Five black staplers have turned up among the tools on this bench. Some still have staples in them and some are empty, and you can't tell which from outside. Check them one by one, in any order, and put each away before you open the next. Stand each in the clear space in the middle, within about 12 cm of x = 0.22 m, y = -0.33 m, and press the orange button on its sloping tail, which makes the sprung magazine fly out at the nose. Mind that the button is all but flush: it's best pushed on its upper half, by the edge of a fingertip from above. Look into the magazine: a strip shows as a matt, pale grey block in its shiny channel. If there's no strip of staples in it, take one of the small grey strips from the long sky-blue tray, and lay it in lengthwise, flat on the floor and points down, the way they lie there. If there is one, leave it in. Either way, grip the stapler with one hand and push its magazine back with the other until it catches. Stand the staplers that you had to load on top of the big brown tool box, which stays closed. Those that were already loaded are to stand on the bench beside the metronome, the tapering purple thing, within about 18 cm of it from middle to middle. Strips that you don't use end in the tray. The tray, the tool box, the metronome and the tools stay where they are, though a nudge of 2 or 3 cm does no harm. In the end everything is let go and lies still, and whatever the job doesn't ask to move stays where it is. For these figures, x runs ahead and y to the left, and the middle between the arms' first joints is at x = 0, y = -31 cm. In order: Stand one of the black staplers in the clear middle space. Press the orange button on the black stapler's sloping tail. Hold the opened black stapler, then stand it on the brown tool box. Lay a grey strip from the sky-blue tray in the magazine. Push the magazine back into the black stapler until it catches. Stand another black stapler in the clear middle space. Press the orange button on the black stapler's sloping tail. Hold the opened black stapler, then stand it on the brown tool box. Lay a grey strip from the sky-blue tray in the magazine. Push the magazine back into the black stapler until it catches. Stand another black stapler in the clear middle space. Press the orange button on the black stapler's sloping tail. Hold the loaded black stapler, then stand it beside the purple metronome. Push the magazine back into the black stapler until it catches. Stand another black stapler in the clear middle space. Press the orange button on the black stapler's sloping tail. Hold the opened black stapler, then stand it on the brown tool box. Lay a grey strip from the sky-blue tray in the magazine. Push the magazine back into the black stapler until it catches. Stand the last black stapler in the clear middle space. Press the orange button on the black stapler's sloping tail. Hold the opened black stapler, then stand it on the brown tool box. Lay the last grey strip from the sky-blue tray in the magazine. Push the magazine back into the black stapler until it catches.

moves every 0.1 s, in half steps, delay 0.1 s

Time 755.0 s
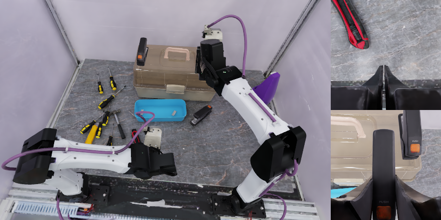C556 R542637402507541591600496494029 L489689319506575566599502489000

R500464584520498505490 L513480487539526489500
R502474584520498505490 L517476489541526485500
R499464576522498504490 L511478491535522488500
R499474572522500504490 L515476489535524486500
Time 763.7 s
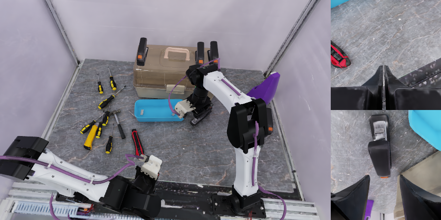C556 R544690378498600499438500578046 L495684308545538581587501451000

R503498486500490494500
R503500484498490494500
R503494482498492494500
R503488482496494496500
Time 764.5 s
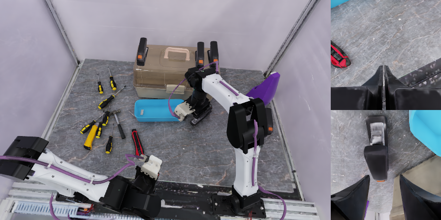C556 R544693379500600502435499576046 L495684308545538581587501451000

R504484478494496496500
R505488480494498496500
R507496483494500496500
R505500490
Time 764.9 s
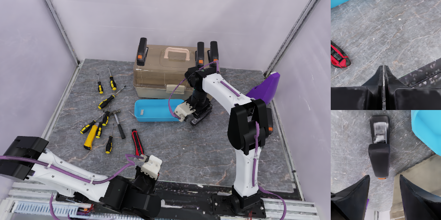C556 R544691377500600501433500574046 L495684308545538581587501451000

R504502496
hold
hold
R498502504
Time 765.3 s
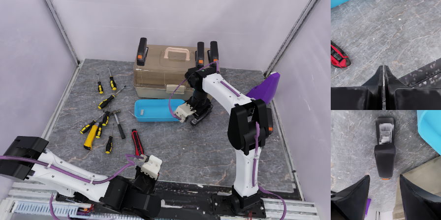C556 R545691376502600499433502574046 L495684308545538581587501451000

R498502504
R498502504
R498502504
R498502504
R498502504
R498502504
R505516508502500502508
R509530513502500502508
R515546517500500500506
R517556515
R521562515
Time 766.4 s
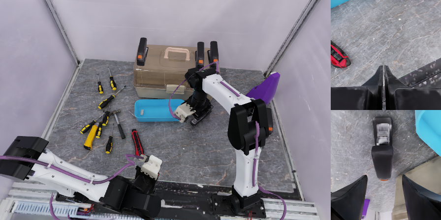C556 R545692377501600500433500575053 L495684308545538581587501451000

R521564513
R517554509
R515546507
R514542505
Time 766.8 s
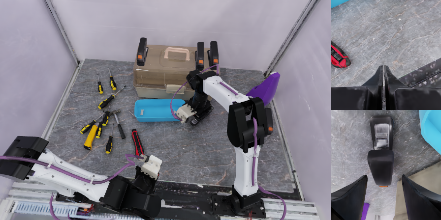C556 R546697379501600500434500575053 L495684308545538581587501451000

R514544503
R516546503
R516548503
R516544501
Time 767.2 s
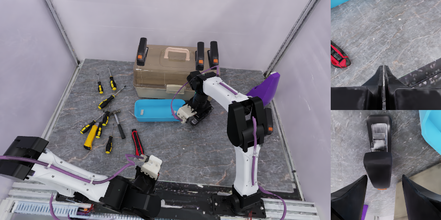C556 R547699380501600501434500575053 L495684308545538581587501451000

R514538499
R512534497
R512530495
R512530495
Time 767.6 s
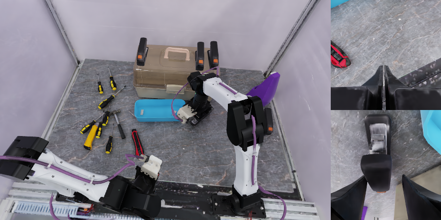C556 R547701381501600501434499575053 L495684308545538581587501451000

R512530493494498498500
R512530493494498498500
R512526493
R506516498
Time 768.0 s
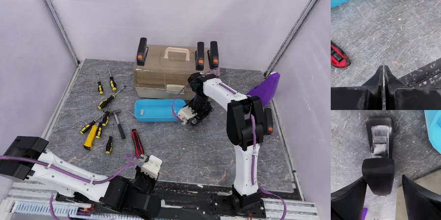C556 R548703380501600500433501574053 L495684308545538581587501451000

R502504500
hold
hold
hold
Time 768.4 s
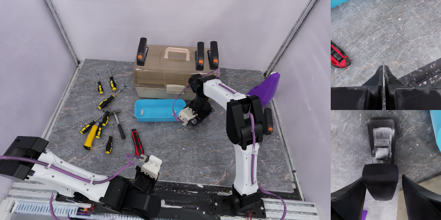C556 R549705380501600499433501574053 L495684308545538581587501451000

hold
R500498500500502500460
R498496500500502500460
R498496500500502500460
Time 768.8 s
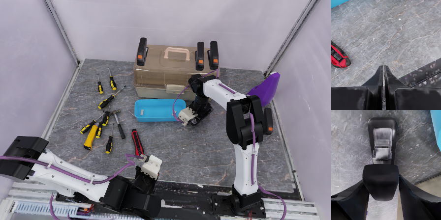C556 R549705380501600499433501574035 L495684308545538581587501451000

R498498500500502500472
R498496500500502500472
R498496500500500500472
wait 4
R500472500
R500446500
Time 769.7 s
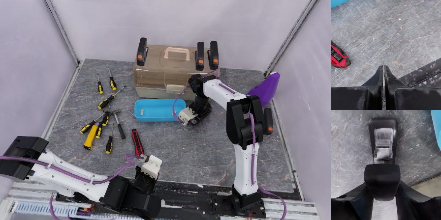C556 R549705380501600499433502574029 L495684308545538581587501451000

R497418488502510500490
R496400476502520502490
R495416452504536502490
R492426436504548502490
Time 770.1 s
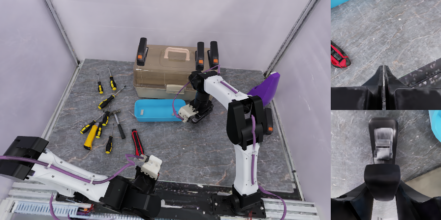C556 R549699379502600497437504577029 L495684308545538581587501451000

R485444429506554502490
R485466423504560502490
R485482427502562502490
R484486437502564502490
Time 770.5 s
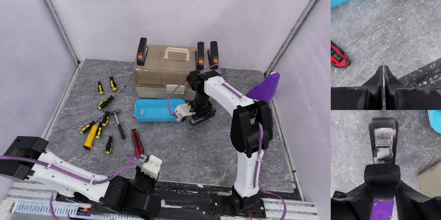C556 R548692369502600497456504590029 L495684308545538581587501451000

R481484451506564502490
R477482457508566503490
R475484460508566503490
R473482464510566503490
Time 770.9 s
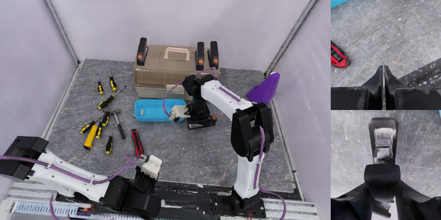C556 R545692361503600495483505598029 L495684308545538581587501451000

R472484466510564503490
R470484468510564503490
R470484468510564503490
R470484470508566503490
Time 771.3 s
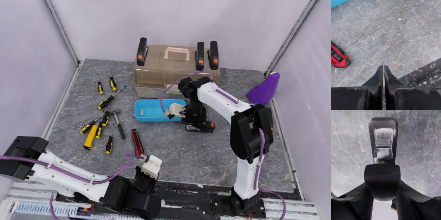C556 R542692356504600495512504599029 L495684308545538581587501451000

R470486470508566503490
R470486472508564503490
R470486472508564503490
R468486470508564503490
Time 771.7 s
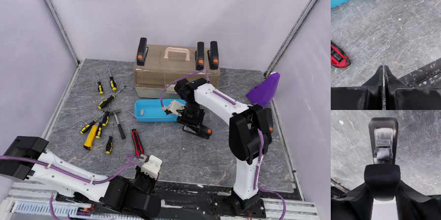C556 R538692352504600495540503592029 L495684308545538581587501451000

R468486470508564505490
R466486472508564505490
R466486474508564505490
R464486474508564505490
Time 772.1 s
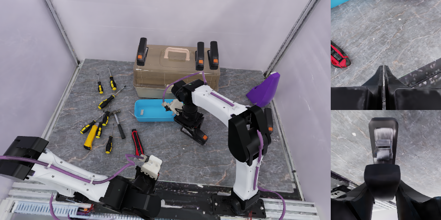C556 R534692348504600495564501576029 L495684308545538581587501451000

R464486474508564505490
R464486474508564505490
R464486474508564505490
R464486474508564505490
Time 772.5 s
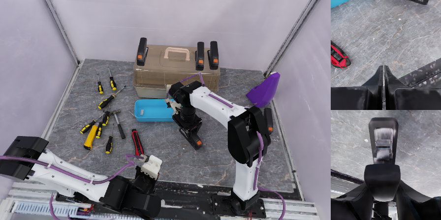C556 R531692345503600496584500555029 L495684308545538581587501451000

R464486474508564505490
R464486476508564505490
R462488477508564505490
R462488477508564505490
